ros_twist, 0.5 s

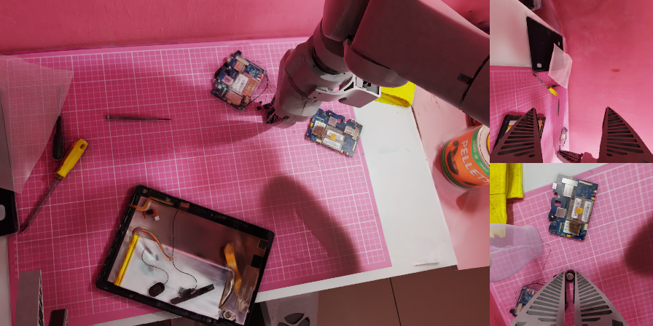R 603 -99 19, 2 6 -100, -96 29 0, 14. L 360 254 180, 93 -2 -36, 36 -1 93, 119. Camera 370 124 739, 21 -21 -96, -16 -97 18

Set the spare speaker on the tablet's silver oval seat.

right_twist: {linear: {x: -0.002, y: -0.002, z: 0.032}, angular: {x: 0.00, y: -0.01, z: 0.00}}
right_gripper: {position: 0.010}
left_twist: {linear: {x: 0.000, y: 0.000, z: 0.000}, angular: {x: 0.00, y: 0.00, z: 0.00}}
left_gripper: {position: 0.119}
